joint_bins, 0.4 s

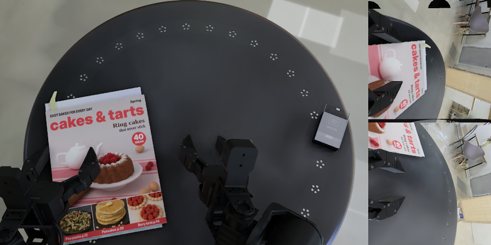R joints -33 -37 72 -109 -79 9 -45, 459 25 26, 66 41 -63, 30 -91 -28, 61. L joints 37 52 -16 -125 56 -8 40, 373 284 18, 84 6 -54, 19 -96 19, 93. Camera 197 -8 941, 30 9 -95, 27 -96 0

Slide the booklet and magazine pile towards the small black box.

128 128 128 128 128 128 128 142 105 131 121 135 134 146 111 218
